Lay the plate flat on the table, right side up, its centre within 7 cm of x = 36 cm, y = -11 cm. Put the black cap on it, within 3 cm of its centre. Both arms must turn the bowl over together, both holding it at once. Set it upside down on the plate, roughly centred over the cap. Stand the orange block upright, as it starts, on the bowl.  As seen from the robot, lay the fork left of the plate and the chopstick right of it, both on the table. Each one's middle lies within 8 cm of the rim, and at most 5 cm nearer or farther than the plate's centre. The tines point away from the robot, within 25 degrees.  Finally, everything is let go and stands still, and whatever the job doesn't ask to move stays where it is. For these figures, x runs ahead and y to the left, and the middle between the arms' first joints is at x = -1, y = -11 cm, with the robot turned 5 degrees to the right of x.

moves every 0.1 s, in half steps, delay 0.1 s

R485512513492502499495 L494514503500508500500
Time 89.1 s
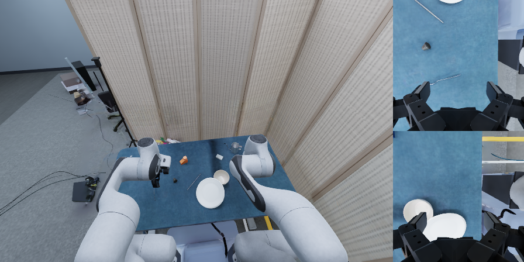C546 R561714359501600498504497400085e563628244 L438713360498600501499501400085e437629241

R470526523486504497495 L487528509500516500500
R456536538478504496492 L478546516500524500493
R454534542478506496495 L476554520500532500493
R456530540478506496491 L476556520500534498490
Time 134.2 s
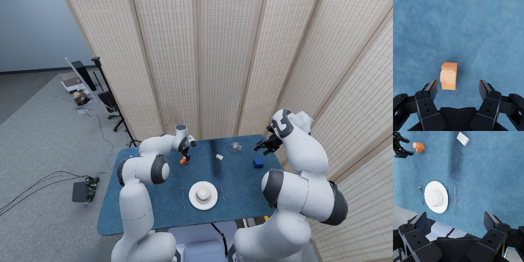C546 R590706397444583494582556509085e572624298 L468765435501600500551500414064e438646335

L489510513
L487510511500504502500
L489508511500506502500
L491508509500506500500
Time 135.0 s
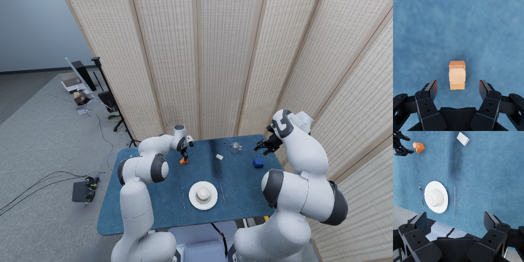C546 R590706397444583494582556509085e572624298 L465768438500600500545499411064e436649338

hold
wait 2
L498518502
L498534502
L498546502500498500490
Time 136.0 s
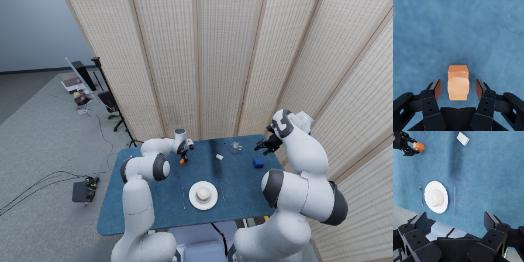C546 R590706397444583494582556509085e572624298 L465778439501600500545499411054e436654342

L500508500
L500504502500500500460
L500504502500500500460
L500502500500500500460
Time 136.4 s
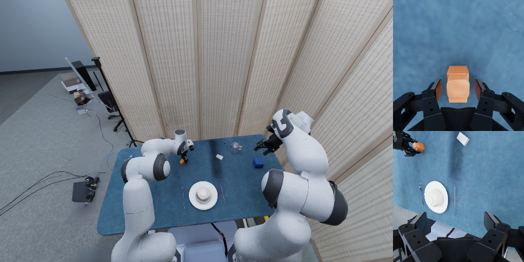C546 R590706397444583494582556509085e572624298 L465780439501600500545499411047e436654342

L500500500500500500460
L500500500500500500466
L500500500500500500472
L500480500500500500472
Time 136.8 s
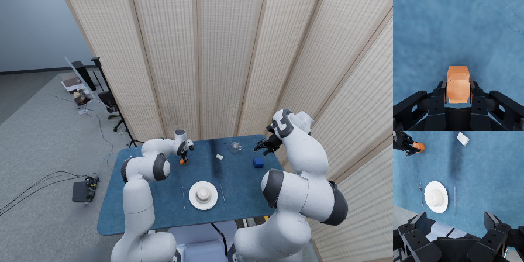C546 R590706397444583494582556509085e572624298 L464780439501600500545499411028e437654342

L500458500500500500472
L500434498
L500428496
L500462496
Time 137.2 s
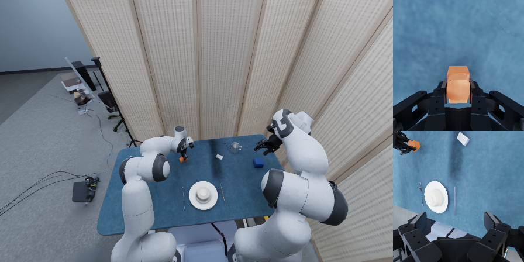C546 R590706397444583494582556509085e572624298 L464770439500600500545500411027e437651339

L500494496
L502510496
hold
L500496500
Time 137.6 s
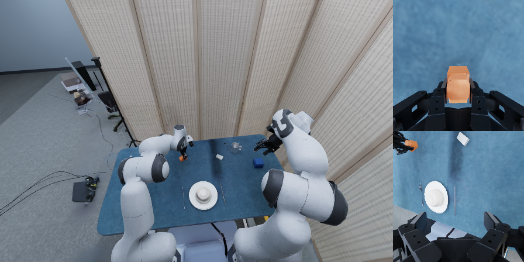C546 R590706397444583494582556509085e572624298 L465768439500600500545500411027e437649338

hold
hold
hold
hold
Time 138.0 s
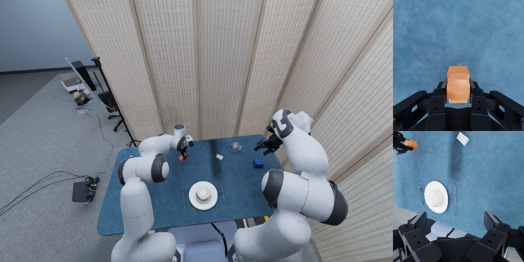C546 R590706397444583494582556509085e572624298 L464768439500600500545499411027e437648337

hold
L510496481
L520492462
L529490446
L529490444
L529492442
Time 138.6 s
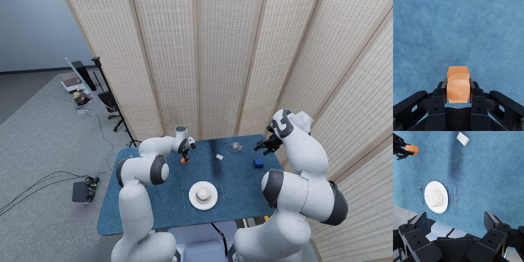C546 R590706397444583494582556509085e572624298 L469766431501600499545499411027e438644333

L527490442
L527488442
L527490444
L529492444
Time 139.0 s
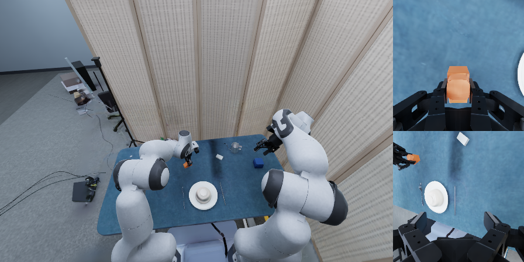C546 R590706397444583494582556509085e572624298 L475764419501600499545499411027e440638325

L529492444
L529490444
L527490442
L527490444
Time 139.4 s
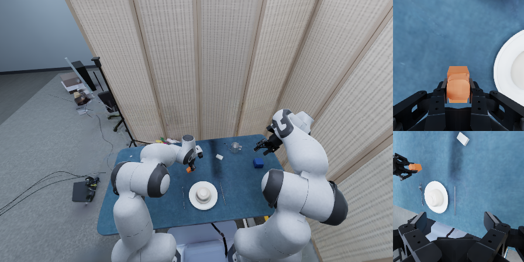C546 R590706397444583494582556509085e572624298 L481762407501600499545499411027e443633318

L527490444
L529490444
L529490442
L529490444
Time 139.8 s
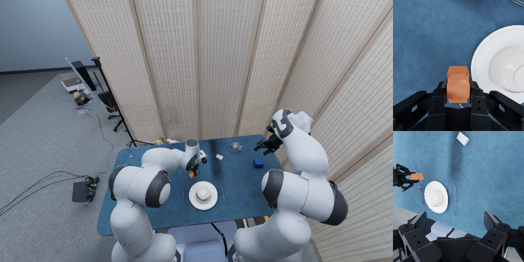C546 R590706397444583494582556509085e572624298 L488760393500600499545499411027e445628308

L529488444
L529488444
L529490444
L529490444
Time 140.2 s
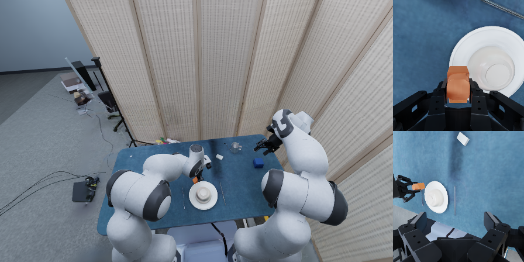C546 R590706397444583494582556509085e572624298 L494758383500600499545499411027e447625301

L529490444
L529492444
L529494444
L522518460
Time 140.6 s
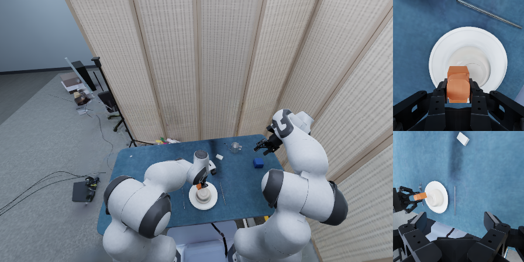C546 R590706397444583494582556509085e572624298 L500756371500600499545499411027e449623293

L512538473
L505542492
L502530502
L501510506
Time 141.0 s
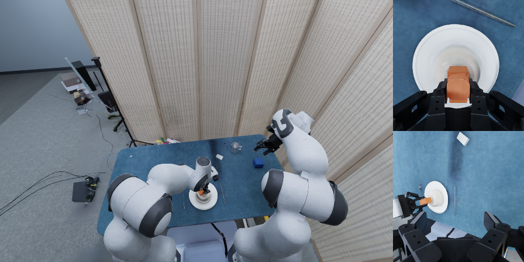C546 R590706397444583494582556509085e572624298 L502763366501600499545499411027e450624294

L500506504
L502506502500500500521
L502504502500500500521
L502502504502500500521
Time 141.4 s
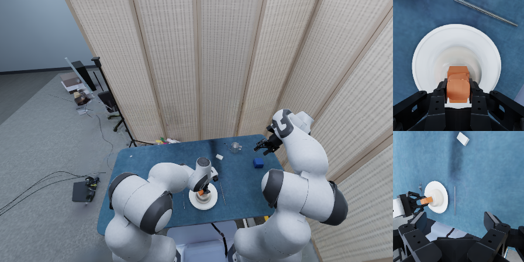C546 R590706397444583494582556509085e572624298 L502764366501600499545499411031e450624296

L502500504502500502514
L500478502500500502506
L500454500
L496418500
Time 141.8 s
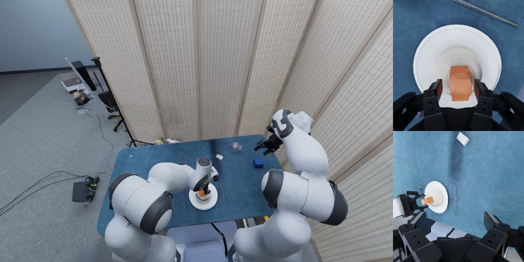C546 R590706397444583494582556509085e572624298 L502762366500600500545500411048e450624294

L492402495
L474406494500500500523
L456418494500500500523
L452442494498500498533
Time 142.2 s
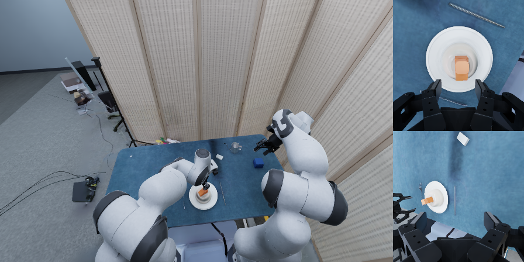C546 R590706397444583494582556509085e572624298 L499743366500600500545500411055e448621277

L463454493498500498525
L482478494500500500517
L496494496500500500509
L502504496
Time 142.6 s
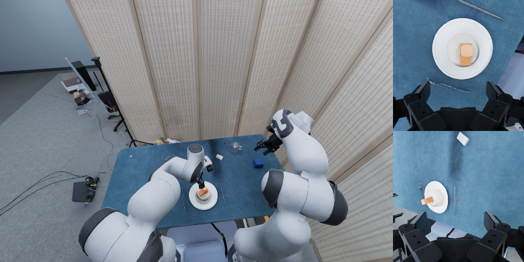C546 R590706397444583494582556509085e572624298 L492735365500600500545500411084e446622267

hold
hold
hold
hold
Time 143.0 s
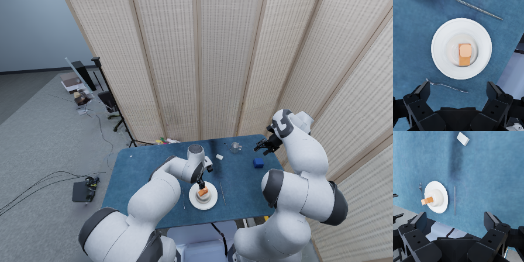C546 R590706397444583494582556509085e572624298 L492735365500600499545499411085e446622267

hold
hold
hold
hold
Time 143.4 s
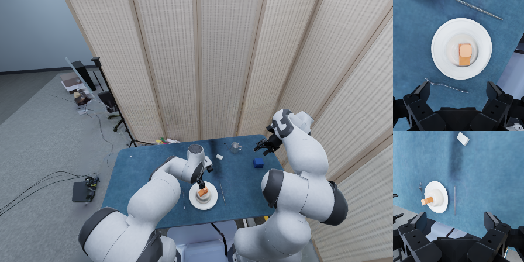C546 R590706397444583494582556509085e572624298 L492735365500600499545499411085e446622267

hold
hold
hold
hold
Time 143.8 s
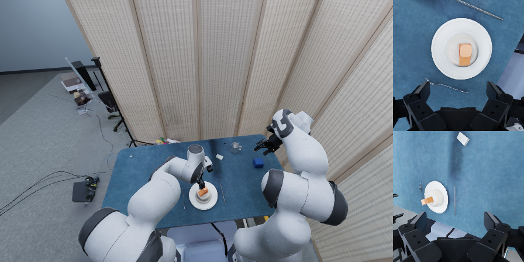C546 R590706397444583494582556509085e572624298 L492735365500600499545499411085e446622267

hold
hold
hold
hold
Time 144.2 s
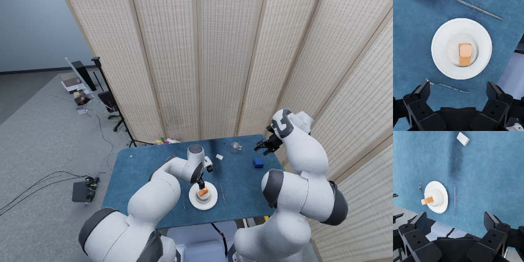C546 R590706397444583494582556509085e572624298 L492735365500600499545499411085e446622267

done
